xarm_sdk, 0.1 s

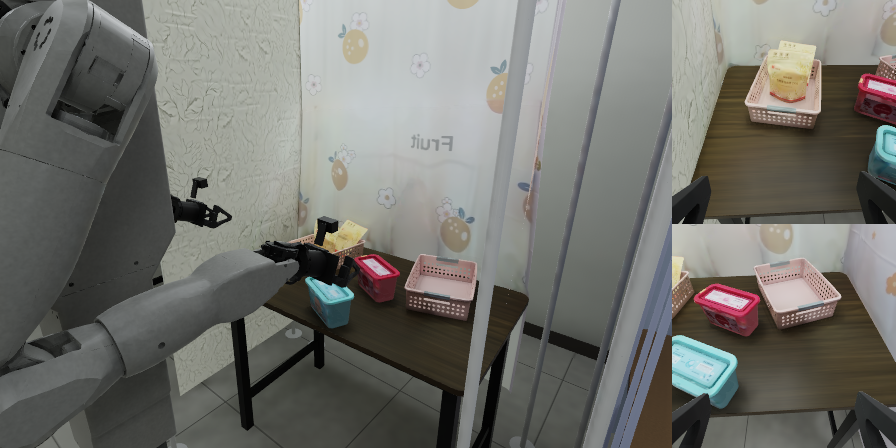R 447 -243 304, 92 0 -38, -1 -100 -2, 89. L 454 251 318, 94 -1 -34, 0 -100 2, 89. Base. Head 0 31. Camera -219 -792 723, 72 61 -34, 65 -76 0
right.set_servo_cartesian([447.5, -243.2, 304.3, -176.4, -67.6, -3.7])
right.set_gripper_position(844)
left.set_servo_cartesian([454.3, 250.8, 318.3, 176.9, -70.1, 2.8])
left.set_gripper_position(843)
base.move(0.0, 0.0, 0.0)
head.move(0.0, 31.1)

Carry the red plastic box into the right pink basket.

right.set_servo_cartesian([447.5, -243.2, 304.4, -176.4, -67.6, -3.7])
right.set_gripper_position(842)
left.set_gripper_position(850)
base.move(9.6, -3.2, -0.3)
